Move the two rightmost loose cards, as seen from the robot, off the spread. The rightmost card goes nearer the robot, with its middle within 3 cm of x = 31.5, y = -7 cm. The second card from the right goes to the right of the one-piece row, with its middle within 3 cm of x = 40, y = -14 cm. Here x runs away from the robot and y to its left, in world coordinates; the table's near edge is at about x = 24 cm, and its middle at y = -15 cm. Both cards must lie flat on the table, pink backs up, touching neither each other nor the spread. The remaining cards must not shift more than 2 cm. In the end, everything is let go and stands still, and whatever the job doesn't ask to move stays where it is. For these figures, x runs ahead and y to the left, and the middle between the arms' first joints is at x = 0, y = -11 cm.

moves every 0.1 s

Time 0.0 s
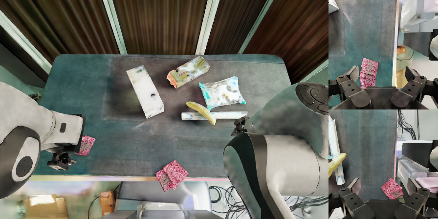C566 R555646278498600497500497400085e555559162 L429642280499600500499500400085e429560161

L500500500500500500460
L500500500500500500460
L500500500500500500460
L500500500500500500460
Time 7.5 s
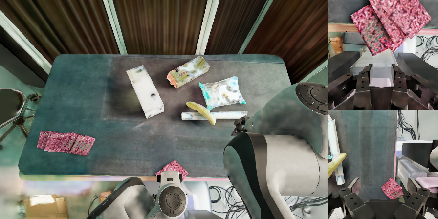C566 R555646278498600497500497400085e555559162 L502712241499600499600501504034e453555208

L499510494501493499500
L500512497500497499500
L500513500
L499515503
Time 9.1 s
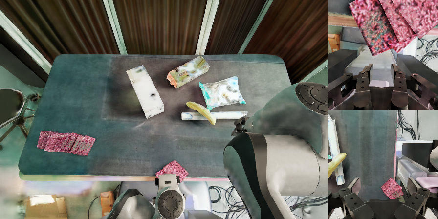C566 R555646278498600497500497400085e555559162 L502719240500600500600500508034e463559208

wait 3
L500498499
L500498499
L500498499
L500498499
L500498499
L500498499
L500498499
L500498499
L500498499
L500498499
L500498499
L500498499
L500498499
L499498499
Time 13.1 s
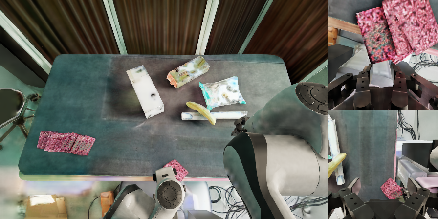C566 R555646278498600497500497400085e555559162 L503718246502600500597498526034e463559210

L502506507
L502506506
L502506506
L502506506
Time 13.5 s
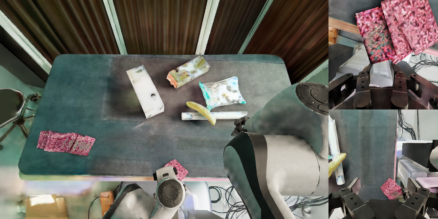C566 R555646278498600497500497400085e555559162 L504718246502600499597499526034e463559210

L501507506
L500506504
L499505502
L500503500
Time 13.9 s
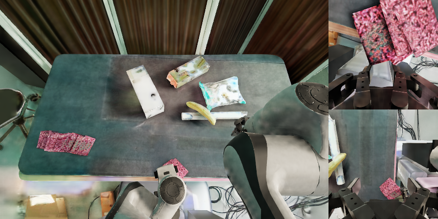C566 R555646278498600497500497400085e555559162 L504720248500600499597500526034e465560211

hold
L501498499
L501497498
L501498498
L500498498
L500498498
L500498498
L500498498
L500498499
L500498499
L500497499
L500497499
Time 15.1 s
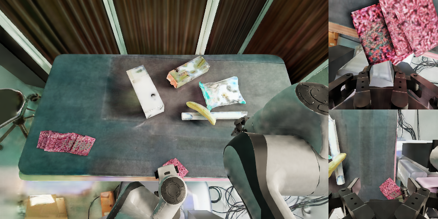C566 R555646278498600497500497400085e555559162 L504720248500600499597501525034e466561211

L500497499
L499498499
L499498499
L498499499
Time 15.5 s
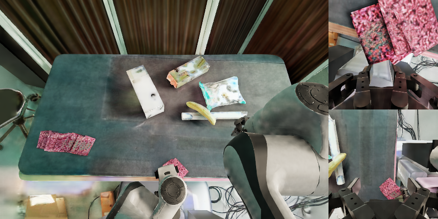C566 R555646278498600497500497400085e555559162 L504720248500600499597500525034e465560211

hold
hold
hold
hold
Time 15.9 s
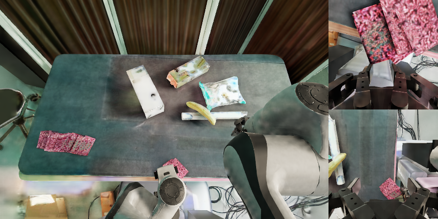C566 R555646278498600497500497400085e555559162 L503719247500600499597500525034e465560210

hold
hold
L501497498500500500483
L502493496500500500483
L502482495500500500483
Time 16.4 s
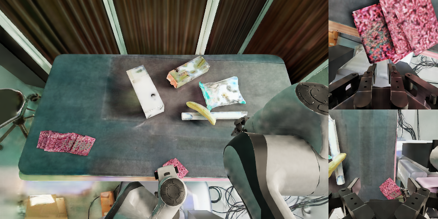C566 R555646278498600497500497400085e555559162 L504719247500600500597500526019e464559210

L501472495
L501470499499507500500
L502471502498514500500
L503479509497520500500
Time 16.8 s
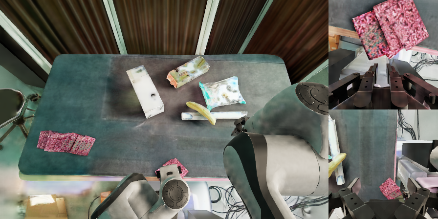C566 R555646278498600497500497400085e555559162 L505711248500600501598500517017e456556208

L504486515498522500500
L506493520498525501500
L507497525499526501500
L509499528499526502500
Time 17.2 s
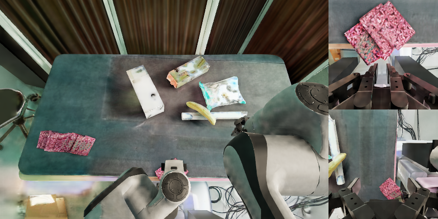C566 R555646278498600497500497400085e555559162 L507708252502600500600498494017e452555209

L510501528499526502500
L511505528499526502500
L512508527499526503500
L512512527499525503500
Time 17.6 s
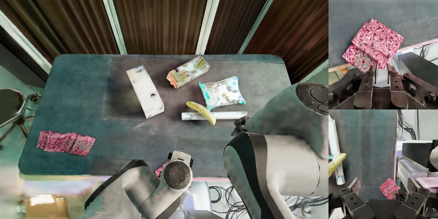C566 R555646278498600497500497400085e555559162 L509706259503600500595498468017e453555211

L512514526499524503500
L510514520499518503500
L509515518499516503500
L509514516498515502500
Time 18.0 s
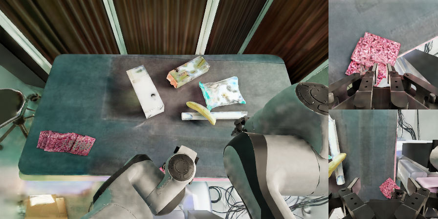C566 R555646278498600497500497400085e555559162 L511707264502600501587499450017e456557212

L509513516498514502500
L508513514498511502500
L508513514498511502500
L508513512497512502500
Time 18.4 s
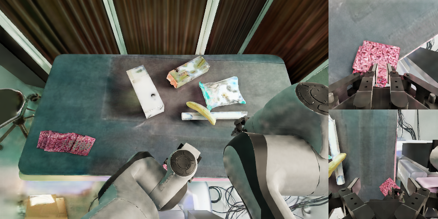C566 R555646278498600497500497400085e555559162 L512707267501600502580500440017e459558214

L508513512497513502500
L508513513497513502500
L507512510498509501500
L506512507498505501500
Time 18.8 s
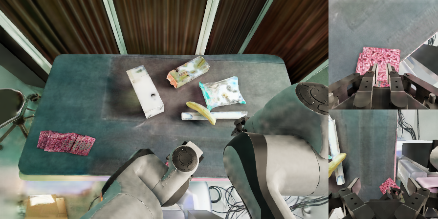C566 R555646278498600497500497400085e555559162 L513708269501600502573500432017e460559215

L505512505497503501500
L505511504497502501500
L505511504497501501500
L505510504
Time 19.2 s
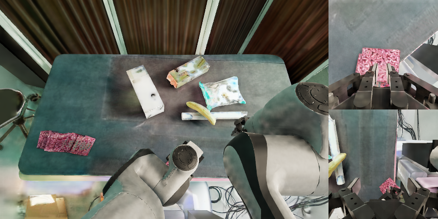C566 R555646278498600497500497400085e555559162 L513708269501600501572500431017e461559215

L504510504
L503508504
L502505502
hold
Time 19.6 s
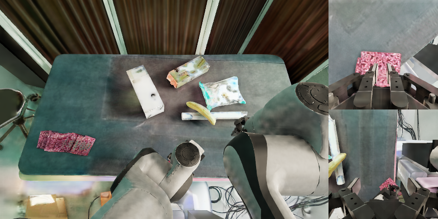C566 R555646278498600497500497400085e555559162 L514711271500600499572500430017e464561216

L500498499
L499496499
L499496499
L499496499
L499496498
L499496498
L499496498
L499496498
L499497498
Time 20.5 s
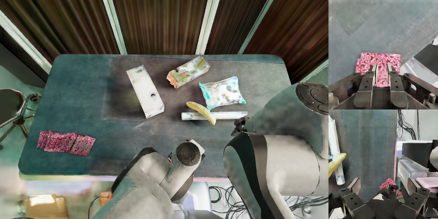C566 R555646278498600497500497400085e555559162 L515711271500600499572499430017e465561217

L498498498
L497499498
L497500498
L498500499
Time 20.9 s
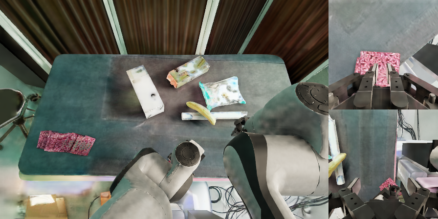C566 R555646278498600497500497400085e555559162 L514711270500600499572499431017e464561216

hold
hold
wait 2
L502504504501504500500
L504510506501507500500
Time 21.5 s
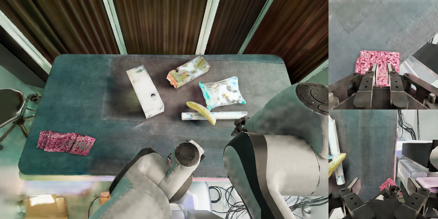C566 R555646278498600497500497400085e555559162 L514711270500600498571499429017e464561216

L504514505501506500500
L505518505501503500500
L505520505
L505521504
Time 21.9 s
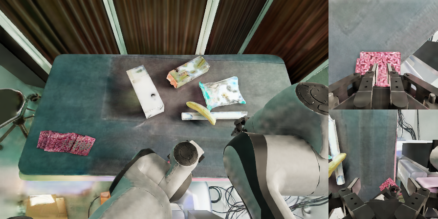C566 R555646278498600497500497400085e555559162 L514712270501600498568498427017e464561217

L504523503
L503523502
L503522503
L503521504
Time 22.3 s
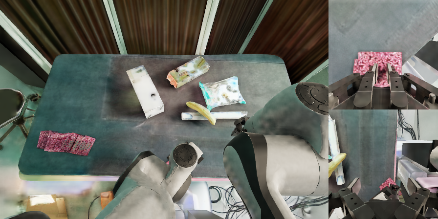C566 R555646278498600497500497400085e555559162 L513715270501600498568498427017e467563218

L504520509
L506519515
L508520524501502501500
L509522531
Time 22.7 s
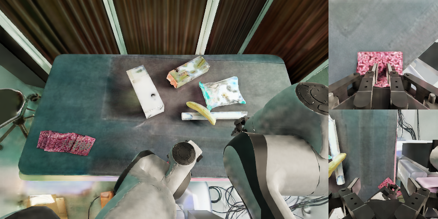C566 R555646278498600497500497400085e555559162 L513716273501600499567498426017e468564220

L509524536501503502500
L508525538500503502500
L506525537499504502500
L504526536499504502500
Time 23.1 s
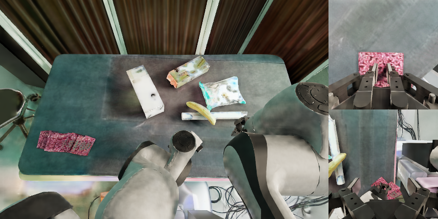C566 R555646278498600497500497400085e555559162 L514717283502600500565499424017e470566224

L502526535499504503500
L501524535499504503500
L493527537499505503500e516525528
L485528542499506503500
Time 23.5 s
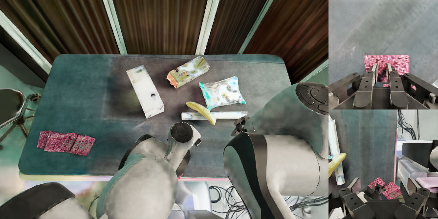C566 R555646278498600497500497400085e555559162 L513717291502600500562499422017e470568228

L478526537499505503500
L473526528499505503500
L470525519499504503500
L468524513499504503500
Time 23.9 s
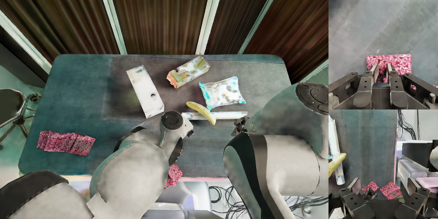C566 R555646278498600497500497400085e555559162 L506717300503600500559498419017e468569232

L467524499499504504500
L464523486499505504500
L462523476499504504500
L459521470499503504500
